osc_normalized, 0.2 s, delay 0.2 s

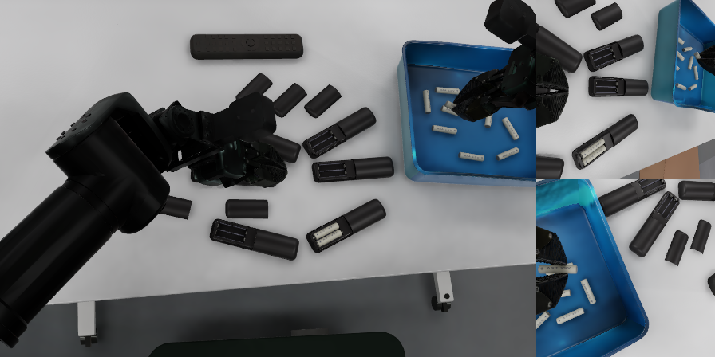R 540 -234 90, 12 29 -95, 90 -44 -2, 10. L 446 64 52, 5 -73 -69, -100 -7 1, 0. Camera 161 220 872, 31 -16 -94, -6 -99 14

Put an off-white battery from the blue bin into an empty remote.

[-0.111, 0.308, -0.006, 0.040, -0.017, 0.200, 1.00, 0.000, 0.000, 0.000, 0.000, 0.000, 0.000, 1.00]
